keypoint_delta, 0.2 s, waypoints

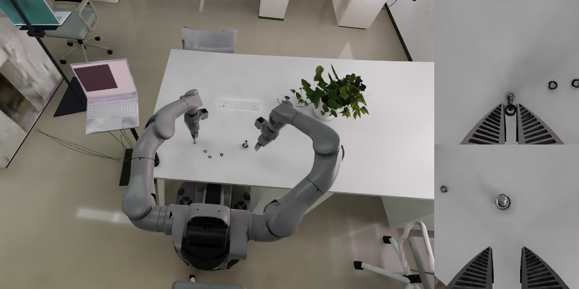R 278 1164 683, -8 99 11, 81 -1 59, 43. L -109 1215 782, 0 100 0, 53 0 -85, 17. Camera 1293, 2 86 51, 100 -3 0

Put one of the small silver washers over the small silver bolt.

R500500500500500500500500501 L500503499499500504503500497
